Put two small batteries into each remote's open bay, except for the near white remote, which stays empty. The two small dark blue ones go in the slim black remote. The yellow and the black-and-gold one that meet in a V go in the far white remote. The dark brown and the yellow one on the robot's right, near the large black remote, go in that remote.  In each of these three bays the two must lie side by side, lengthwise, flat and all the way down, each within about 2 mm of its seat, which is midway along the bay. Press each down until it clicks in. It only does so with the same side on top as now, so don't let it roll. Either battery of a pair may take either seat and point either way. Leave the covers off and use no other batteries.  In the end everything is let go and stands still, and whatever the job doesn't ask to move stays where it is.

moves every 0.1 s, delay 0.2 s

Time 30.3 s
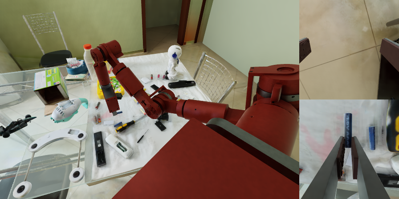C545 R455637364500600501542501409008e505597336 L398753186483597518572500570094e442631135 E454545

hold
hold
R498499496500497500493e499499499
R492498485500488501493e498500495
R486496470501478501493e496501491
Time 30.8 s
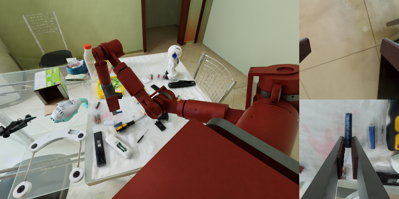C545 R455637364499600501543501410008e505597336 L398753186483597518572500570094e442631135 E454545

R482495456501468501493e495502487
R482495446501460502493e494502484
R486496439501456501493e495503483
R492498435501454500493e495503482
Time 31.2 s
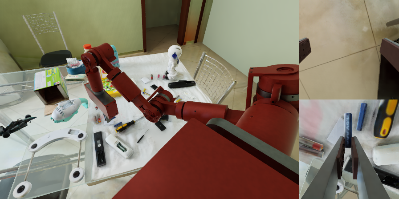C545 R449636349497600501575503433008e503598332 L398753186483597518572500570094e442631135 E454545

R498499435500455499493e495503482
R503501441501458498493e496502484
R506501451501464498493e497502487
R508501463500472498493e498501490
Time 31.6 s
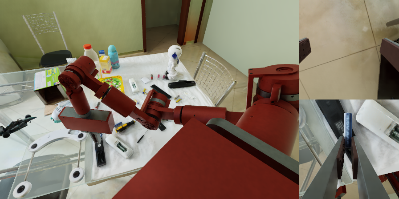C545 R446635321497600500600503497008e501599325 L398753186483597518572500570094e442631135 E454545

R505501478500484499493e499501494
R502500492500495500493e500500498
hold
hold
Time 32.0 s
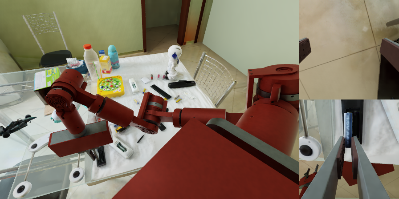C545 R448636308499600500595500531008e500600321 L398753186483597518572500570094e442631135 E454545

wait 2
R500502502
R500503503500499500493
R500503503
R500503503500499500493
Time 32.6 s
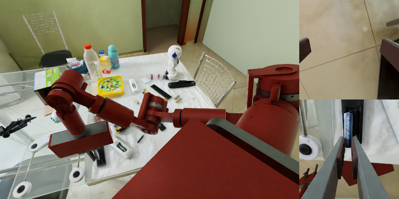C545 R449636307500600500595500532008e500600321 L398753186483597518572500570094e442631135 E454545

R500503503
R500503503500498500493
R500503502
R500503501
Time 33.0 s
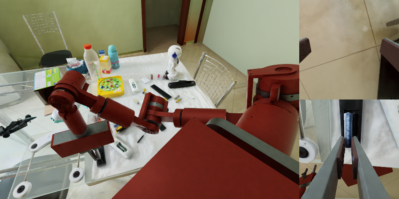C545 R449638309500600500594500534008e501601322 L398753186483597518572500570094e442631135 E454545

R500504501
R500504500
R500504500
R500504501
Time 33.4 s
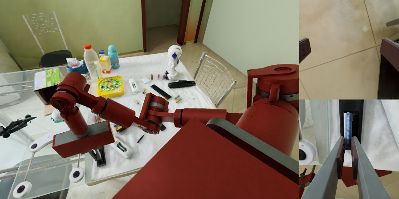C545 R449639309500600500594500535008e501602322 L398753186483597518572500570094e442631135 E454545

R500503501e501499505
Re500498505
hold
hold
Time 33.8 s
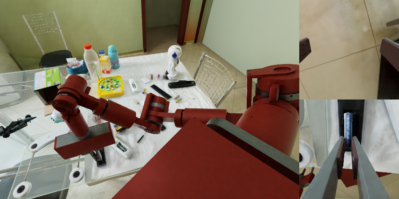C545 R449641309500600500594500535008e502603323 L398753186483597518572500570094e442631135 E454545

hold
R498498499
R497496499
R498497499
hold
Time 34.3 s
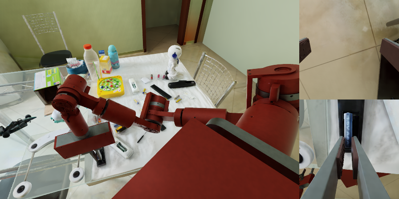C545 R449641310500600500594500535008e502602324 L398753186483597518572500570094e442631135 E454545

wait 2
R501500499
R503500497
R503500497
hold
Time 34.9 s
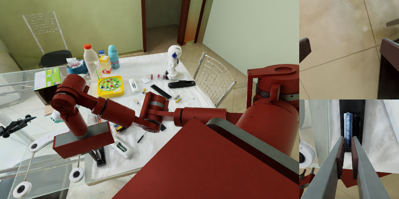C545 R448641309500600500594500535008e502602323 L398753186483597518572500570094e442631135 E454545

hold
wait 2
R500502501
R500503501
R500503501
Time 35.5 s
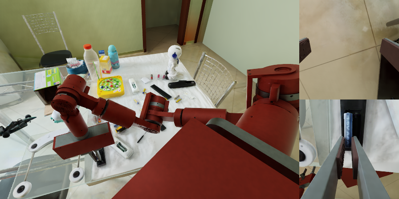C545 R448641309499600500594500535008e502602323 L398753186483597518572500570094e442631135 E454545

R499504501
R500504501
R500502501
R500503500
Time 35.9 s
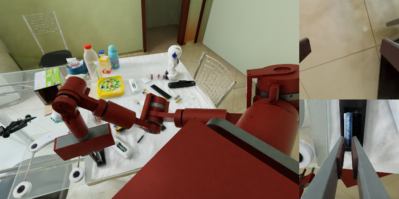C545 R449642308500600500594500535008e502603323 L398753186483597518572500570094e442631135 E454545

R500504499
R500504500
R500503500
R500503500
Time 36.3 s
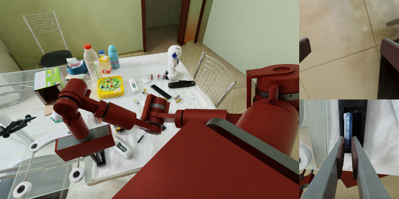C545 R449644308500600500594500535008e503604323 L398753186483597518572500570094e442631135 E454545

hold
hold
hold
hold
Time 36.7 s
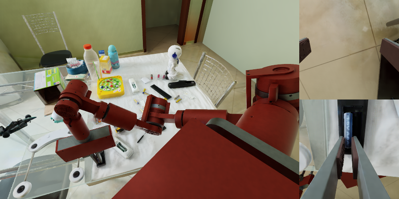C545 R448645307500600500594500534008e503604321 L397753184483597518572500569094e441631133 E454545

R500499500500500500514
R500499500500500500511
R500499500
R500498500
R500493500
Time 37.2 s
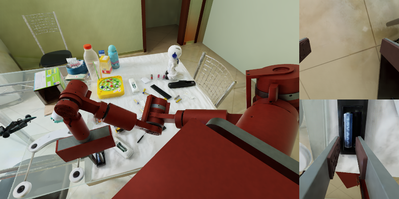C545 R448645307500600500594500534020e503604321 L397753184483597518572500569094e441631133 E454545

R500489500
R500487500
R500485500
R500485500
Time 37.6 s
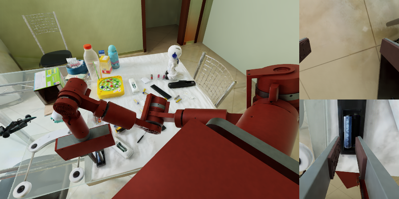C545 R448643307500600500594500534019e502603321 L397753184483597518572500569094e441631133 E454545

R500486500
R500492500
R499497500
hold
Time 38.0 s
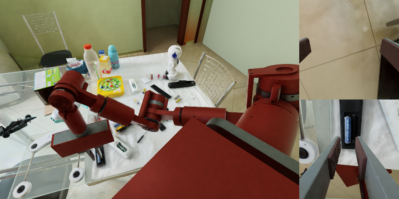C545 R448637308500600501594500534019e500600322 L397753184483597518572500569094e441631133 E454545

hold
R500499502500503500500e500499500
R500500510501510500500e501499503
R500501521502519499500e501499506
R501501531503527499500e502498508
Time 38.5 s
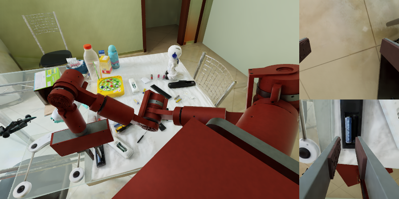C545 R448637308499600500595500530019e500600322 L397753184483597518572500569094e441631133 E454545

R503501537503532499500e503498511
R506501541503536498500e503498512
R508501544504539498500e503497512
R510501543505539498500e504498513
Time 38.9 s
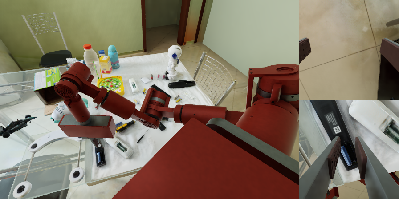C545 R449638322502600504599498487019e501600325 L397753184483597518572500569094e441631133 E454545

R512501541505537498500e504498513
R513501536504533499500e505498511
R512501530504528499500e504499510
R510501522503521499500e503498507
